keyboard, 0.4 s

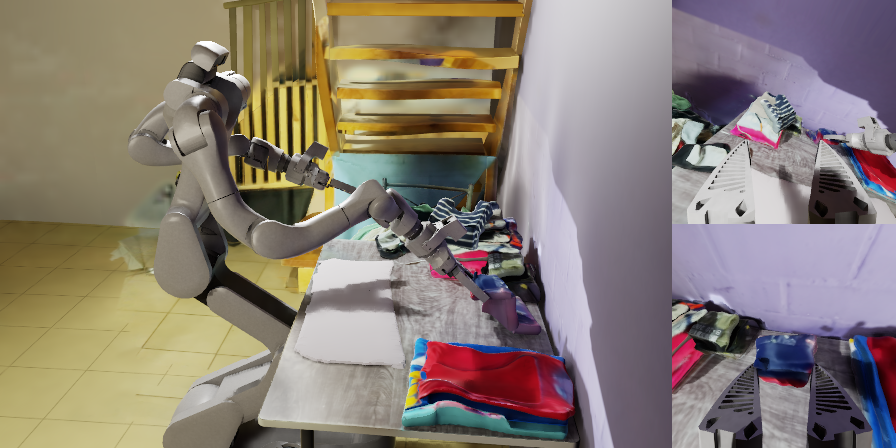R 370 787 1668, 72 69 9, 9 3 -100, 94. L 81 641 2008, 93 36 -11, 1 -33 -95, 119. Base. Camera 892, 0 34 94, 100 0 0

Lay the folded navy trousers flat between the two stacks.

R> a48 f28 s2 q1 j2 x40 L> x1
